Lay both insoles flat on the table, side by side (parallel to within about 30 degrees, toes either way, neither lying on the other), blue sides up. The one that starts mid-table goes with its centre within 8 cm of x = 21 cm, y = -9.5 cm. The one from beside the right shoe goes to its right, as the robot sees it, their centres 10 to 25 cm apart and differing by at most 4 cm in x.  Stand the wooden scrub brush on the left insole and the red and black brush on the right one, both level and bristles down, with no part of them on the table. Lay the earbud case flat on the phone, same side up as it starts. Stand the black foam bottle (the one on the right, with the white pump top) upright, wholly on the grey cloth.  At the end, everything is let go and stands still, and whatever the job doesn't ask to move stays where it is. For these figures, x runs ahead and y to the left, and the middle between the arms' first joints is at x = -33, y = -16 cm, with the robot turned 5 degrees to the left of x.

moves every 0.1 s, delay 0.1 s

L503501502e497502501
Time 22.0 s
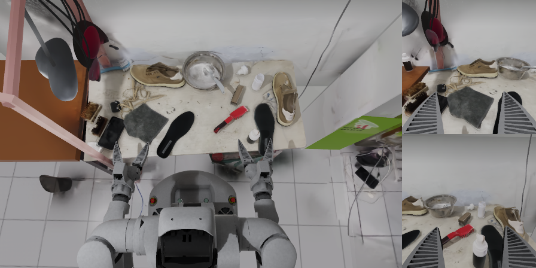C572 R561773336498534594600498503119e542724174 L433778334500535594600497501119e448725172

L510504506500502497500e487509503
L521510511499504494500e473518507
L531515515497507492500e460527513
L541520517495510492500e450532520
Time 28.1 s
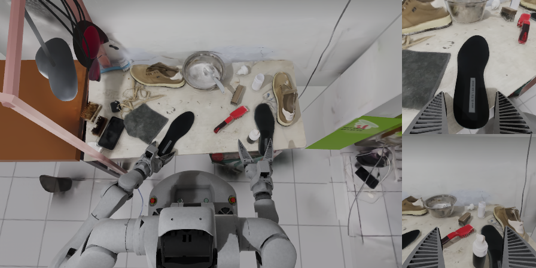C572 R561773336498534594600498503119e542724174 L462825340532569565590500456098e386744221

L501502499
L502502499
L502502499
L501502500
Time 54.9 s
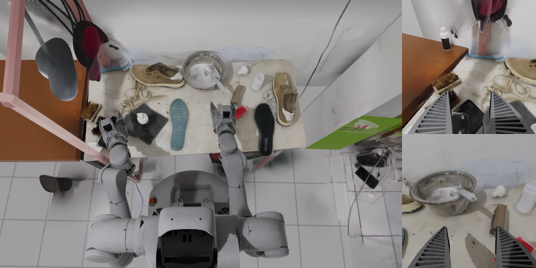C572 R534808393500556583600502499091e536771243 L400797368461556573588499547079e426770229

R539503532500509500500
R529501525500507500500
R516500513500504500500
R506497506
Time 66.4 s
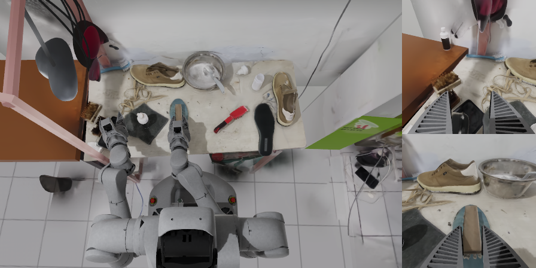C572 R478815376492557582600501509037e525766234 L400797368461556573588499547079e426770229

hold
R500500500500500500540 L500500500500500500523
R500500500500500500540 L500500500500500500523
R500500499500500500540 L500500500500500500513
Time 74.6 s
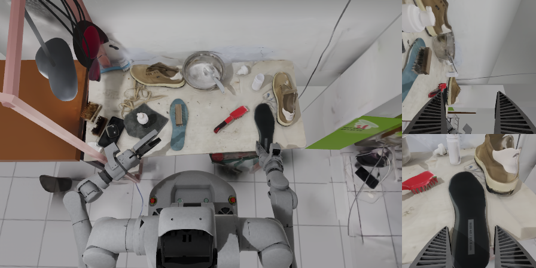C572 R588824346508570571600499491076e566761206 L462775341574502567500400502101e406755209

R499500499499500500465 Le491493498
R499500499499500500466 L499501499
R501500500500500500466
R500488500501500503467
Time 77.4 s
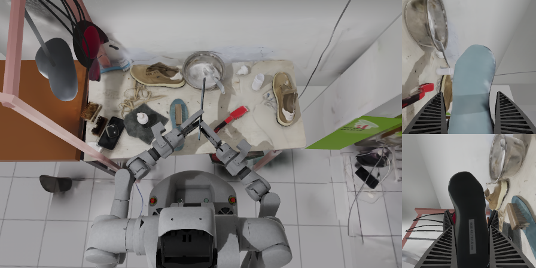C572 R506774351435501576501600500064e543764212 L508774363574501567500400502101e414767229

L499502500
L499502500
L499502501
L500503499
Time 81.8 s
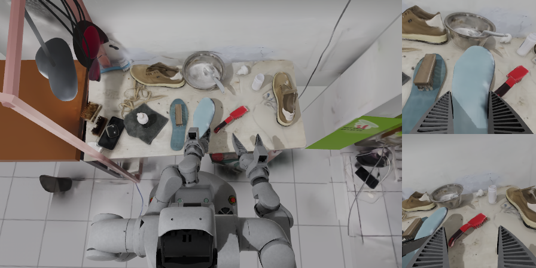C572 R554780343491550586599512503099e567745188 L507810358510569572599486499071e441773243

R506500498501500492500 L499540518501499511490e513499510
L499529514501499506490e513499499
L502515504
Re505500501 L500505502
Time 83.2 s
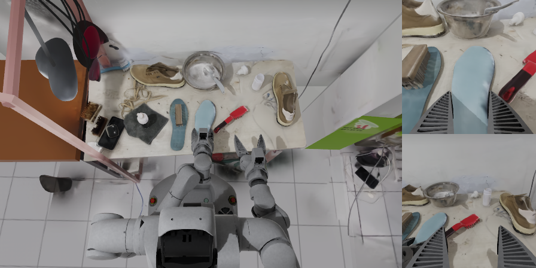C572 R556781342496549587600502503099e573741186 L508825363500570572600500500071e447773247

L500500500501500500532
L501501499500501500530
L502500499500501500506
hold
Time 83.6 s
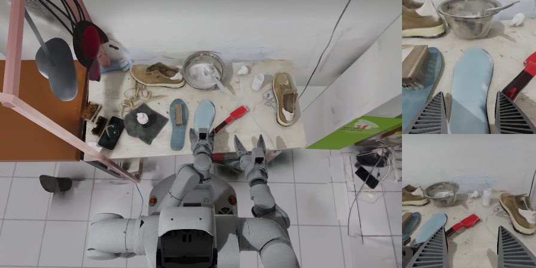C572 R556781342496549587600502503099e573741186 L507825363500569572600500500101e447773247

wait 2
L501488500500502499500
L501477500500503499500
L509469505501511499500e502500503
L520466508503518499500e493500514
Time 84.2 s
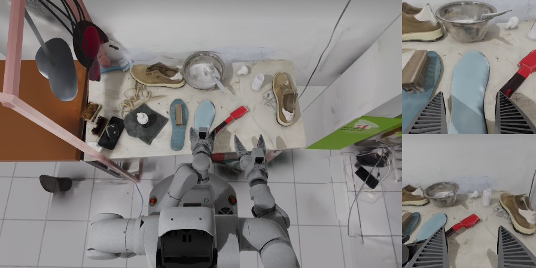C572 R556781342496549587600502503099e573741186 L509819363505569572600499494101e446773248

L528479511504524499500
L532493515504527499500
L529500518505527500500
L528500519505527500500
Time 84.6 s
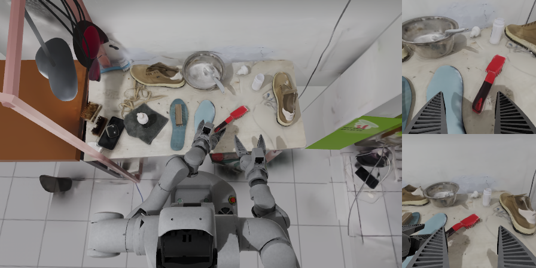C572 R556781342496549587600502503099e573741186 L523813366532565569592496461101e436771259

L529500518505526500500
L527498521505524500500
L520498519505519500500e473470550
L513496518504514500500e482473539
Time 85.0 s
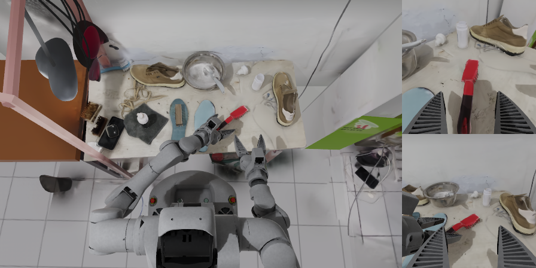C572 R556781342496549587600502503099e573741186 L538814370556562555572498430101e421763279

L505497513503507500500
L500496509
L499499504
L499499503
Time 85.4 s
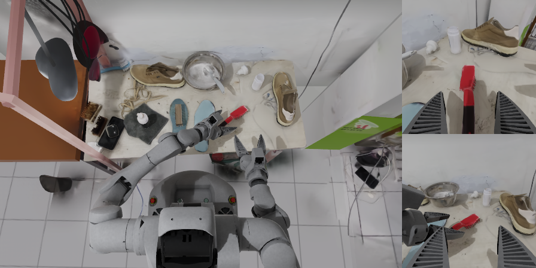C572 R556781342496549587600502503099e573741186 L540813373561560551565500424101e417758287

L499499502
L499500502
L500500502
hold
hold
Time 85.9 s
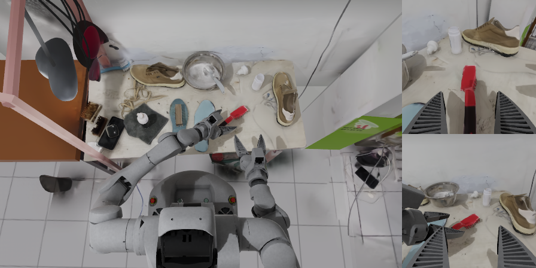C572 R556781342496549587600502503099e573741186 L540813374561560552565500424101e417758288

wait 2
L503508502500500500463
L505516504500500500463
L506520505499501500481
L507520506500501500505
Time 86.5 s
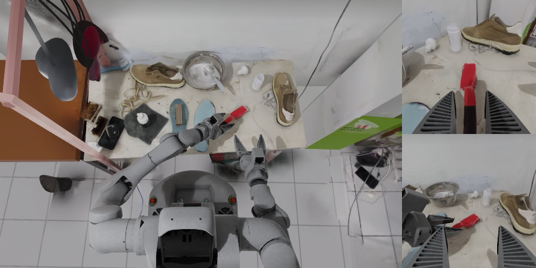C572 R556781342496549587600502503099e573741186 L541817375561560551564500424061e418758288

L504512505
L502503501
L500499500
hold
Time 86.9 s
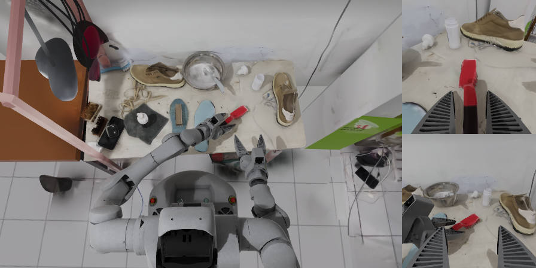C572 R556781342496549587600502503099e573741186 L542821376561560551564500423063e419757289

hold
L500500500500500499460
L500500500500500500460
L499501500499500500460
L498502500499500500474
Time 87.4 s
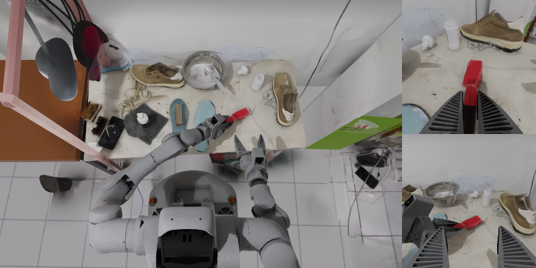C572 R556781342496549587600502503099e573741186 L543821376562559551564500423026e419757289

L499501500500500500475
L499501500500500500475
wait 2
L498488500500497500490
L496476499500495500490
L484476495500485499490
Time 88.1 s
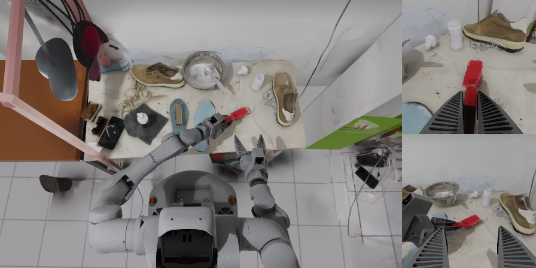C572 R556781342496549587600502503099e573741186 L541819377560560553566500425026e420759287

L470486491499476499490
L466497482498472499490
L466500481498471499490
L464500483498471499490
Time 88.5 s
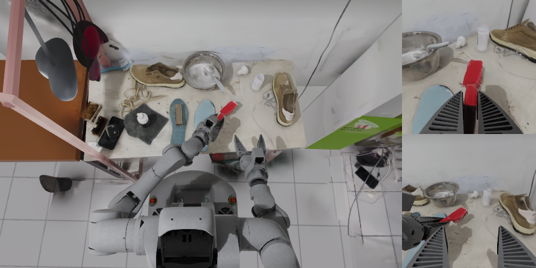C572 R556781342496549587600502503099e573741186 L527813376538559571587501451026e427767271

L463499485499470498490
L465500488500471498490
L468502487499473498490
L483513491499484498490e530500466
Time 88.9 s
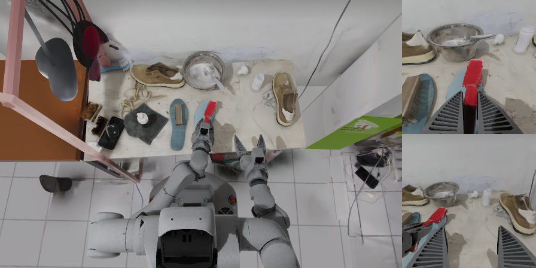C572 R556781342496549587600502503099e573741186 L510813371507559580600501491026e440773252

L498522495500495498490e517499475
L503518496
L501506498
hold
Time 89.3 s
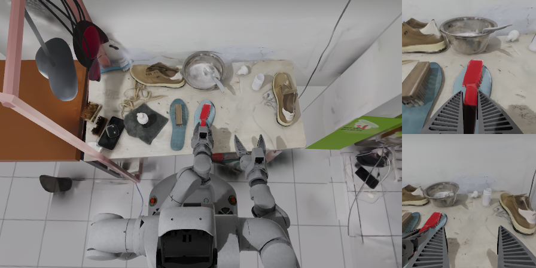C572 R556781342496549587600502503099e573741186 L508818369501560580600500499026e446773244

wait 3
L499500501500500500532
L499500501500500500532
L500499500500500500529
L500499500500500500506
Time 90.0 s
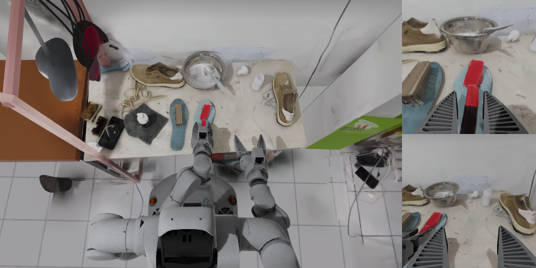C572 R556781342496549587600502503099e573741186 L508819369500560580600500500054e447773244

hold
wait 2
L500489499
L499479499
L494469488502501499500
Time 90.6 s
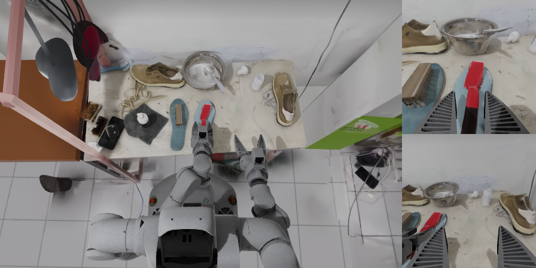C572 R556781342496549587600502503099e573741186 L507816369500560580600500500057e447773243

L489464477503502499500e496498469
L482466466504503500500e487497457
L480469459504503499500
L479472459504503500500
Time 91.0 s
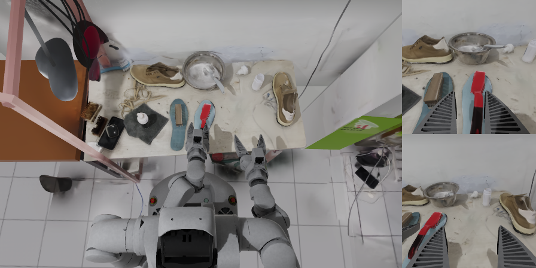C572 R556781342496549587600502503099e573741186 L502801361503555584600499498057e444772233

L479473461504504500500
L483479469503503500500
L488484475503502500500e482489471
L495491487e494493481
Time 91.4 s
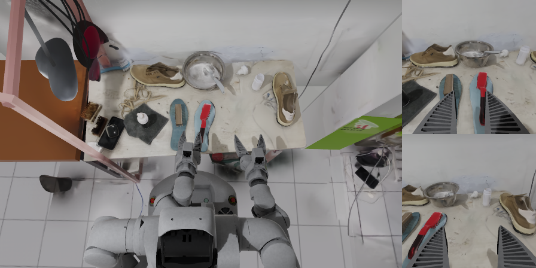C572 R556781342496549587600502503099e573741186 L494790348506550586600499494057e433769221

L501499493
L502500498
hold
hold
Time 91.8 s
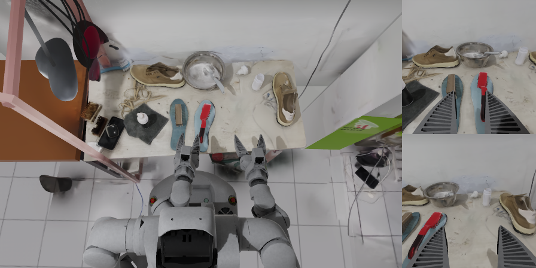C572 R556781342496549587600502503099e573741186 L493789345506549587600499493057e432767216

hold
hold
hold
hold
hold
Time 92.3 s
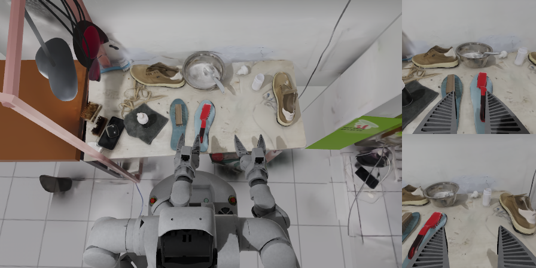C572 R556781342496549587600502503099e573741186 L494789345506549587600499493057e432767216

hold
hold
hold
hold
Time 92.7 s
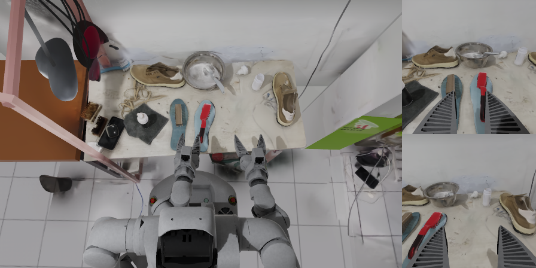C572 R556781342496549587600502503099e573741186 L494789345507549587600499493057e431767216

hold
hold
hold
hold
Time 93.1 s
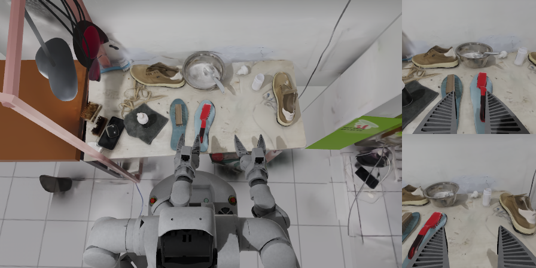C572 R556781342496549587600502503099e573741186 L494789345507549587600499493057e431767216

done
